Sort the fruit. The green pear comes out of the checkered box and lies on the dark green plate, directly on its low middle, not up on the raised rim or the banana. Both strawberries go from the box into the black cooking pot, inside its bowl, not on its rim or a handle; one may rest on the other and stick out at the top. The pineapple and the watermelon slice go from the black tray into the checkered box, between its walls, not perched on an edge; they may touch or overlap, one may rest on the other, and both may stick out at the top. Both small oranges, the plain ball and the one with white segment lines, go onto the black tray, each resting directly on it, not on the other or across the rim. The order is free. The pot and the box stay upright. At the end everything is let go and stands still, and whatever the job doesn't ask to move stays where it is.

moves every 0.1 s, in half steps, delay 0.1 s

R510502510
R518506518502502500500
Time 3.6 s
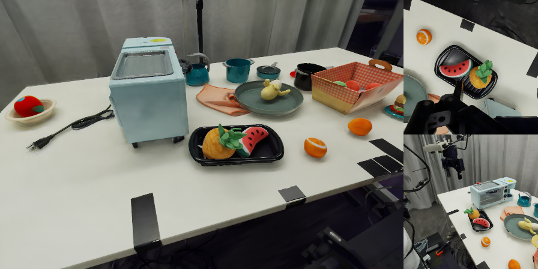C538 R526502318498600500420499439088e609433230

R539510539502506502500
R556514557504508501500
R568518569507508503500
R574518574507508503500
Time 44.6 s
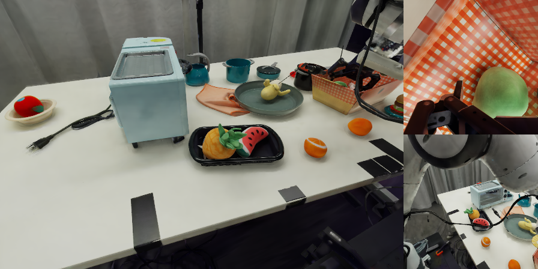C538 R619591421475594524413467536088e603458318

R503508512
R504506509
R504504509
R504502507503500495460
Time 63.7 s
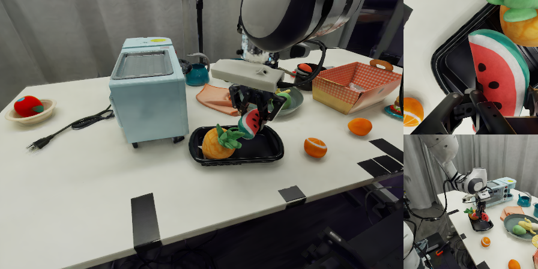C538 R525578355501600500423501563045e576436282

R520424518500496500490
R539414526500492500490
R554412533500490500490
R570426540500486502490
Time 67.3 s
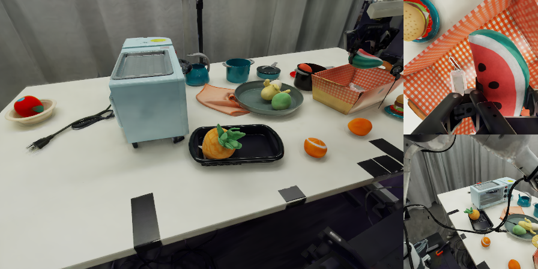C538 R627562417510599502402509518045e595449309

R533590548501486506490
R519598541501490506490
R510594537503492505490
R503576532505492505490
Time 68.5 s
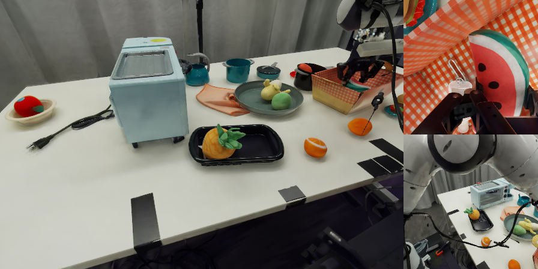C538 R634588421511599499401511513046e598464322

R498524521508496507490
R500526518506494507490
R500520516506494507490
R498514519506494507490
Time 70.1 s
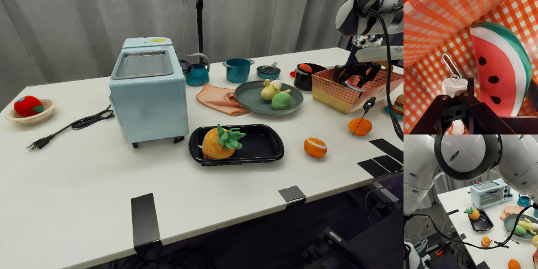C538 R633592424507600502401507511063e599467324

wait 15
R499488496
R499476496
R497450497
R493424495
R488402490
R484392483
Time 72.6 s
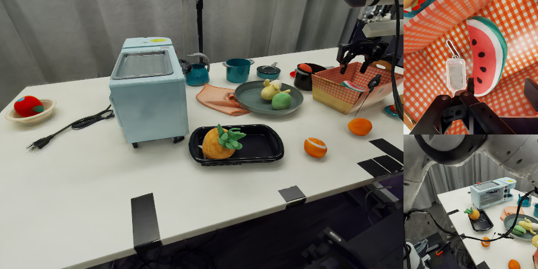C538 R629571425506600503401506509063e597456316

R434438433496498499500
R429446428496498499500
R428456424496498499500
R428462422496498499500
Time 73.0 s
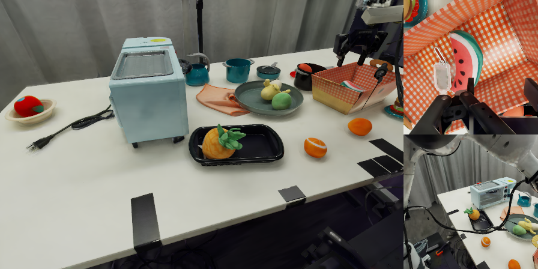C538 R620564419506600503400505506063e595450310

R425470420498498498500
R425474420498498498500
R424478423500498500500
R425480426500498500500
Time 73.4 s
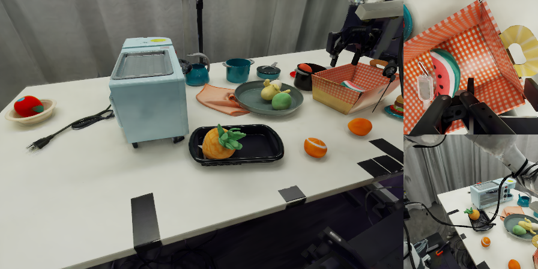C538 R607561409505600500400505502063e592443302

R423480431502496500500
R424480433
R424482433504496499500
R424482433
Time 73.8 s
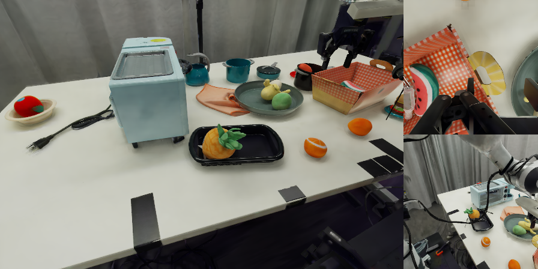C538 R595560401504600499400504499063e591439295

R424482433504496499500
R424480435
R424480435504496499500
R425480437
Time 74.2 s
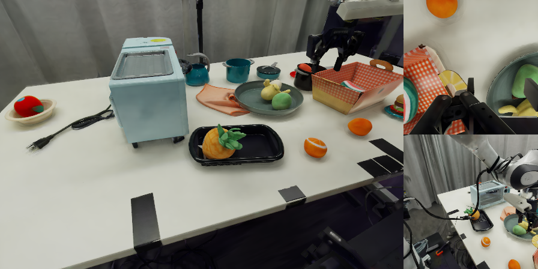C538 R583558392503600499400503496063e590436288

R427480436504498499500
R427480438504498499500
R427482438504496499500
R428482440
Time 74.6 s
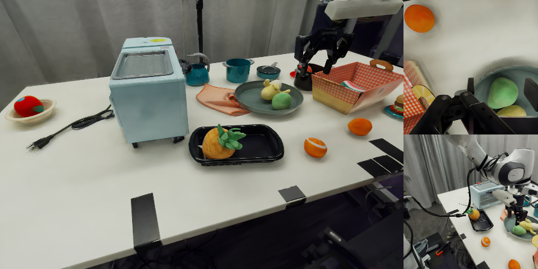C538 R570557384502600498400502493063e590433282

R428482440504496499505
R428482440506496499505
R428482440506496499500
R430482442506498499500
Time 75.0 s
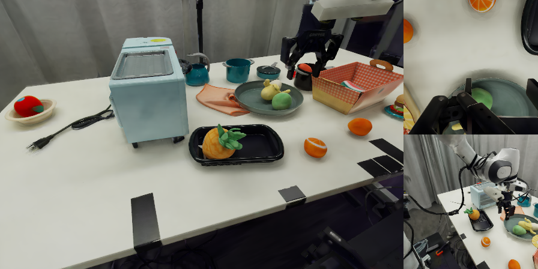C538 R560556376502600498401501489068e589432278

R430482442506498499500
R430482444504498499500
R430482444504498499500
R428482444504498499500
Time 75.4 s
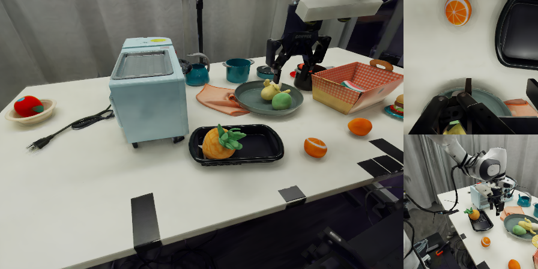C538 R546555367501600498401501486068e589431274

R428482442504498499500
R428482440504498499500
R429482440504498499500
R429482440502498500500
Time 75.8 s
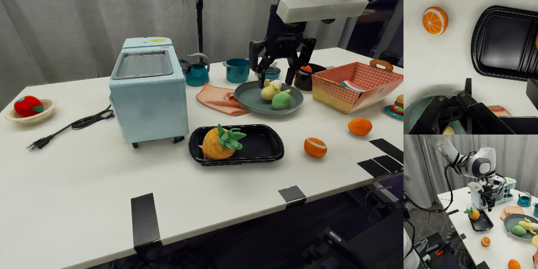C538 R534554359501600499402500482068e588430271

R429484440502498500500
R429484440502498500500
R428486440
R432488441500500500500
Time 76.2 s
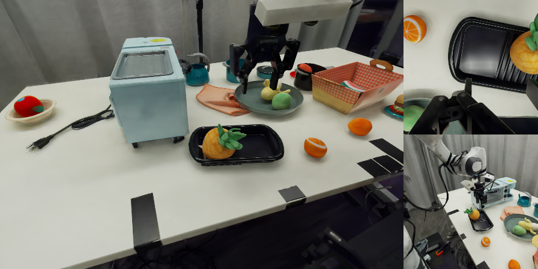C538 R523553351501600499402500479068e587430269

R451488455
R457490464500500500500
R463492469
R463494471
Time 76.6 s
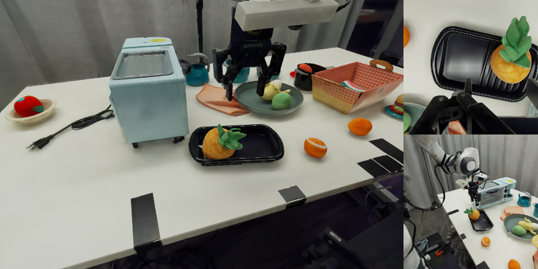C538 R516553346501600499403500477068e586430268

R463496473
R471496480500504500500
R475500487
R477502491
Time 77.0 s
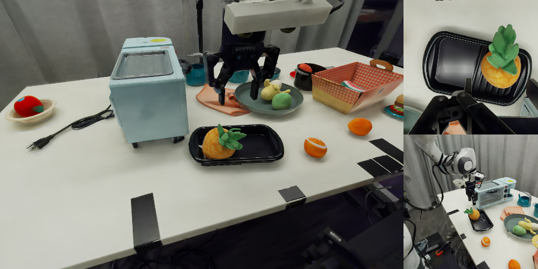C538 R512553342501600499403500475068e585430267

R478506493
R476510491500504502500
R476512491
R476512493
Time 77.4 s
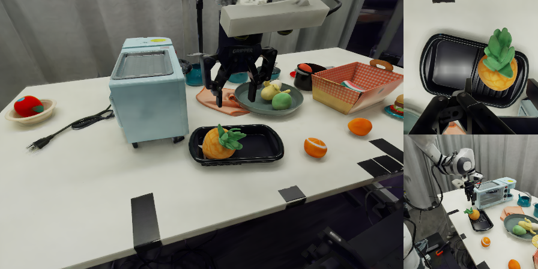C538 R510554340501600499403500475068e585430267

R479510496
R484506500
R486504501
R486502501
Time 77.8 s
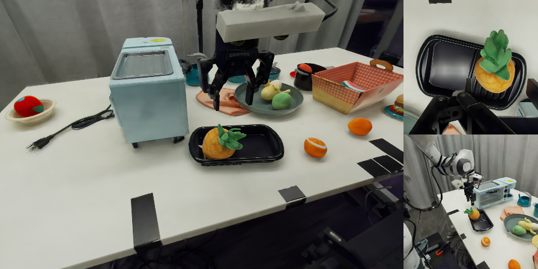C538 R509555340501600499403500475068e584430268

R486502501
R486502501
R488502501
R492500502
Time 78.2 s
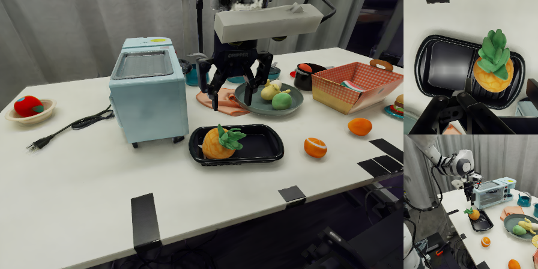C538 R508555340500600499403500476068e584430268

R497500503
hold
hold
hold
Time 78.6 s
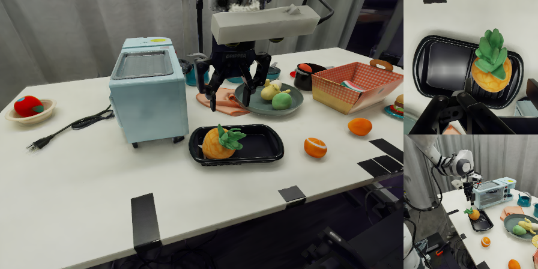C538 R508555340500600499403500477068e583431269

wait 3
R502508500
R502516498
R503540493
R503560493
R504576491
R507584492
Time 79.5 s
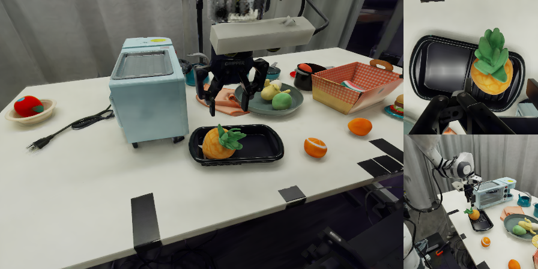C538 R507561340499600499403499477068e581432271

R507580494
R507572494
R507558496
R508548498
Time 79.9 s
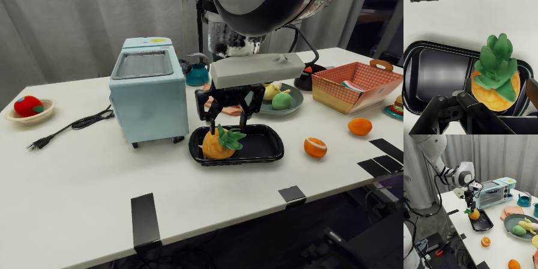C538 R507572339499600498402499478068e576434277

R508532498
R508522498
R508512500
R508504500
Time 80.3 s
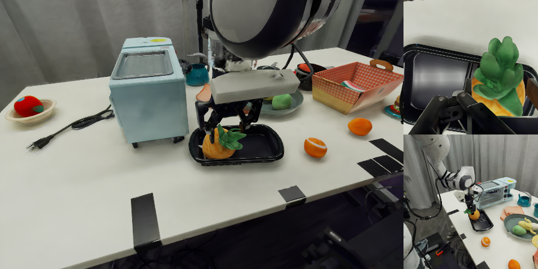C538 R507577339499600498402498478068e574435279

R508502500
R510500500
R510498500503496497460
R510498500503496497460
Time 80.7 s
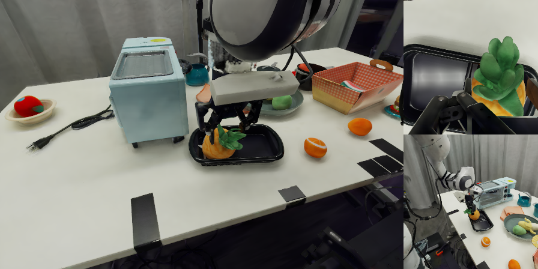C538 R507577339499600498403499478066e574436279

R508496498503498497460
R508494498502498498460
R508492498502498498460
R508490498502498498461
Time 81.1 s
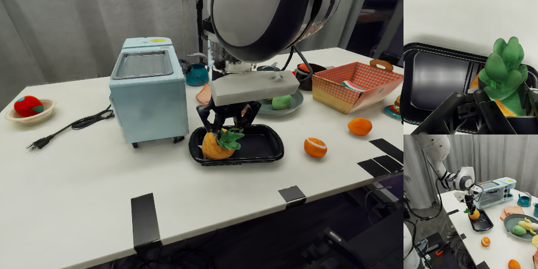C538 R507577339499600498403499477035e574436279

R508488498502498498466
R508486498502498498466
R508474500502498498466
R509462502
R509436504
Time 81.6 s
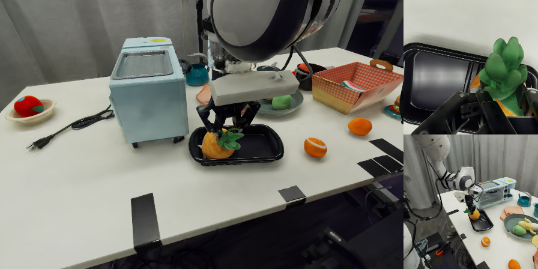C538 R507576339499600499403499477034e575435279

R511412506
R511404502
R512406497
R513432493
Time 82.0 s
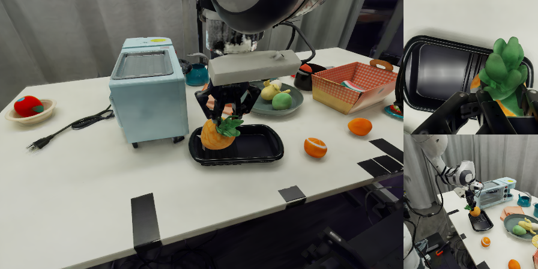C538 R506566341500600500402499478034e577433275

R514458489
R512478489
R512488487
R512490487
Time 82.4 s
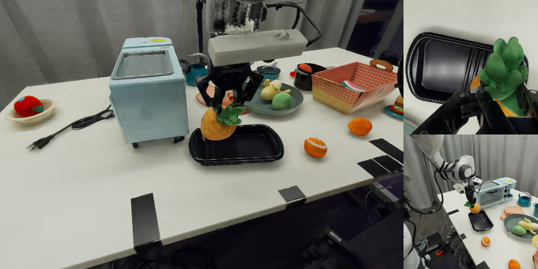C538 R507562341500600500402500478034e580432273

R512490489
R510490490
R507490492
R505492495
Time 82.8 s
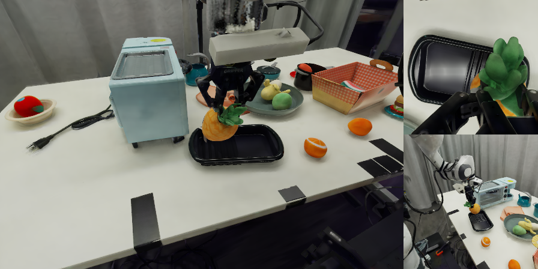C538 R508561341501600499403501477034e580432272

R505496497
R503500497
hold
hold
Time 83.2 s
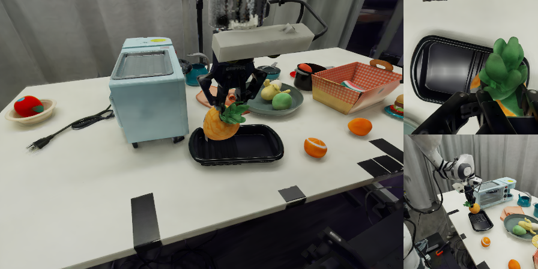C538 R508561340501600499403500476034e581431271

hold
R496502501
R497502503
R497502503
R497502503
R497502503
R497502503
R506492507
R513482513500498502490
R535472527500494502490
R556464541500490500490
